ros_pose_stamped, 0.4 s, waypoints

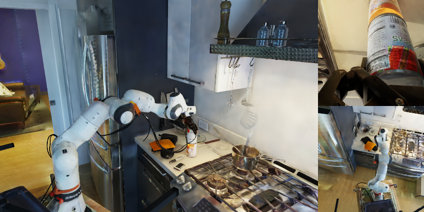R 832 -242 191, 45 -17 -88, 36 93 0, 74. Camera -476 -932 842, 76 58 -30, 60 -80 0
pose: {position: {x: 0.8319, y: -0.2425, z: 0.1911}, orientation: {x: 0.176, y: 0.952, z: -0.044, w: 0.246}}
gripper: {position: 0.0743}

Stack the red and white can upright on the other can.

pose: {position: {x: 0.8314, y: -0.2418, z: 0.1901}, orientation: {x: 0.176, y: 0.952, z: -0.048, w: 0.246}}
gripper: {position: 0.0878}
